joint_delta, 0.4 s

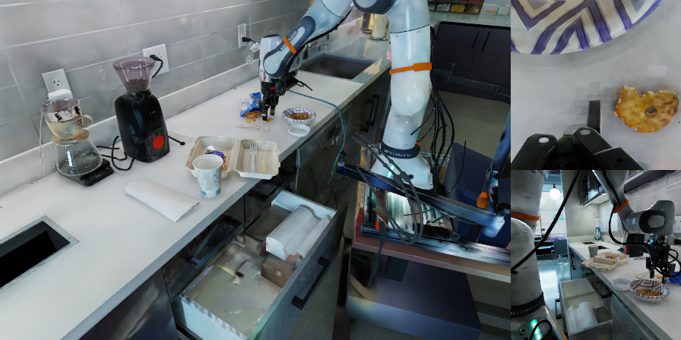R joints -11 16 -6 -125 3 142 -7, 535 -166 19, 0 0 -100, 23 97 0, 62. Camera 173 1139 630, 26 -79 -56, -95 -31 0

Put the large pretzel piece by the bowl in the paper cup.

R500520500504503516505499
